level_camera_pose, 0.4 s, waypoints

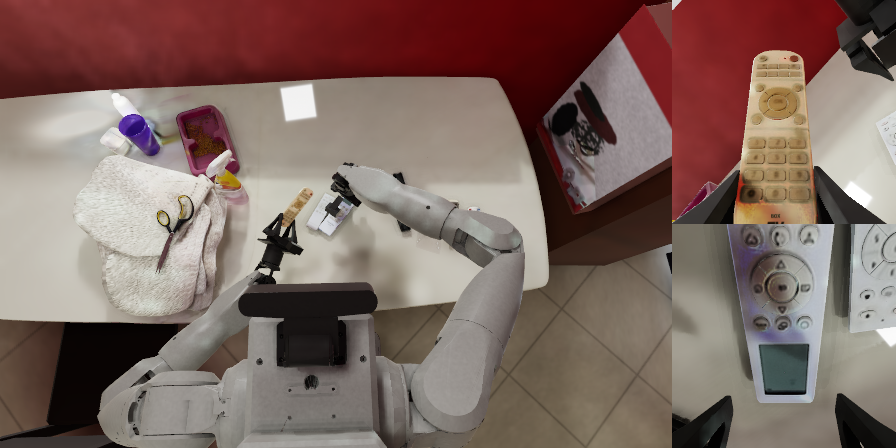R 67 1246 519, 11 98 14, -80 0 61, 64. L -136 1162 399, 31 -5 95, 68 71 -18, 44. Camera 1302, 1 95 31, 100 -1 0
R517812380511598514420500561064 L466791350531495595568571482044

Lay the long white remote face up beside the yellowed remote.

R517812380511598514420500561065 L469798347518512598582553478000
